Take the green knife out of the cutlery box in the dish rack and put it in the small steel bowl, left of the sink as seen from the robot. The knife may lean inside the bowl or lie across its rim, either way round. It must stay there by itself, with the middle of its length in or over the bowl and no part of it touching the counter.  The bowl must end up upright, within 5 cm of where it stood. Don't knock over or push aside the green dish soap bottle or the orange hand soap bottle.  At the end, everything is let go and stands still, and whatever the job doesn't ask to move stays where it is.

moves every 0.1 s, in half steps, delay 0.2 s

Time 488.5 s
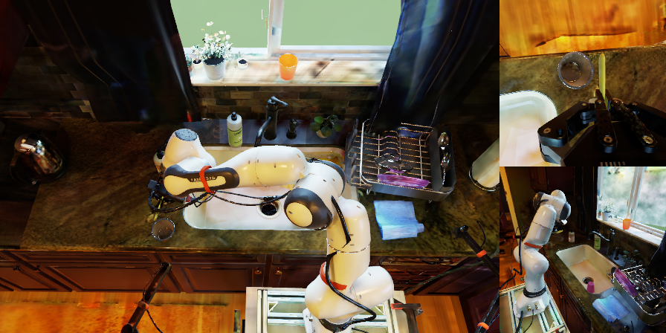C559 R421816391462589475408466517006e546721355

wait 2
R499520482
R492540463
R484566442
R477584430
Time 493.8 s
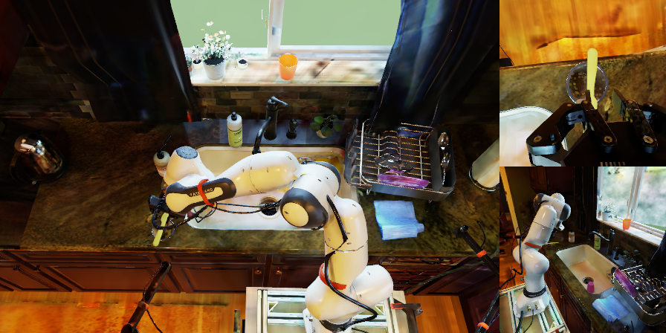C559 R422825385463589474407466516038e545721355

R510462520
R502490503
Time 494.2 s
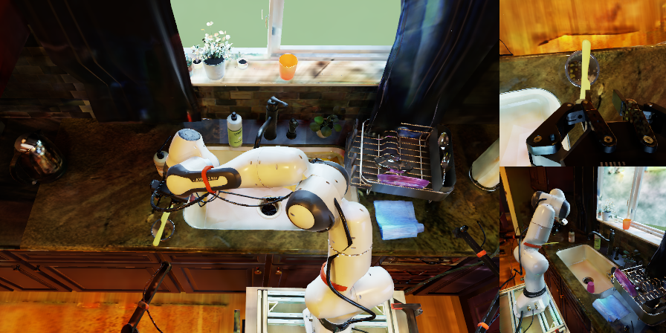C559 R425816391463590475407466516038e548719353

R499504498
R499504498
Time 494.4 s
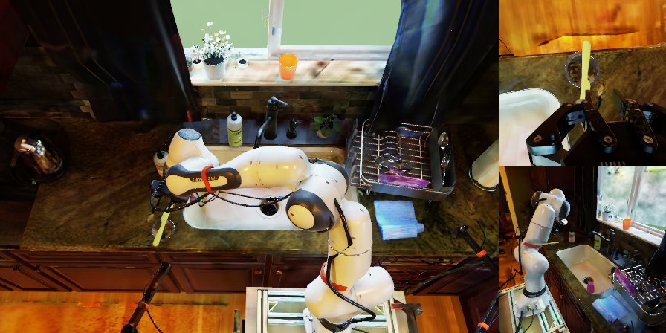C559 R425816390463589475407466516038e548719353

R502504499
R502504499
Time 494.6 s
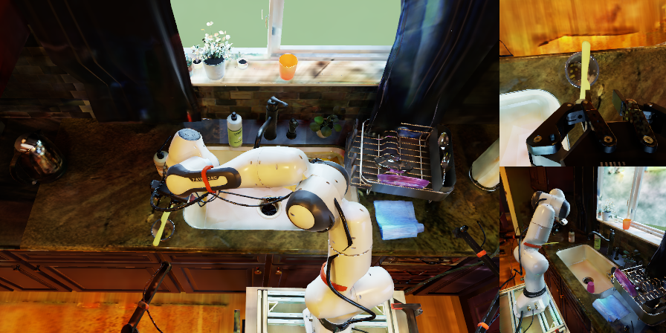C559 R424816390463589474407466516038e548719353

R500504500
hold
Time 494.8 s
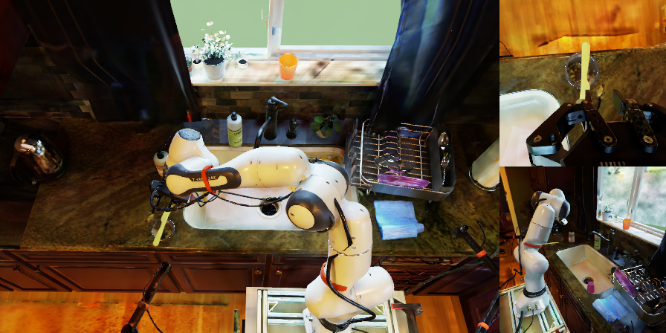C559 R424816390463589474407466516038e548719353

hold
hold
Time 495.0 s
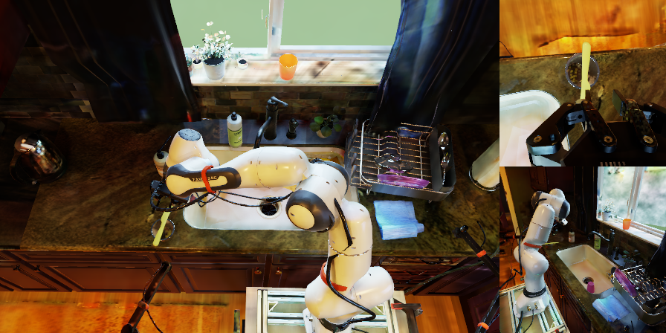C559 R425816390463589474407466516038e548719353

hold
hold
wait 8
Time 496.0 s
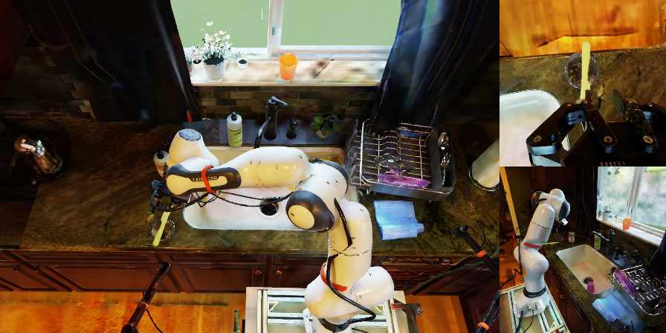C559 R425816390463589474407466516038e548719353

done
